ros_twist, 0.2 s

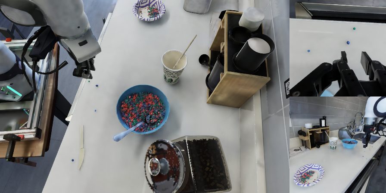R 345 -90 102, -4 1 -100, 24 97 1, 30. Camera 512 -469 651, 2 45 -90, 100 -7 -1

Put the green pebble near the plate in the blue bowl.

twist: {linear: {x: -0.058, y: 0.042, z: -0.119}, angular: {x: -0.02, y: -0.01, z: -0.03}}
gripper: {position: 0.030}
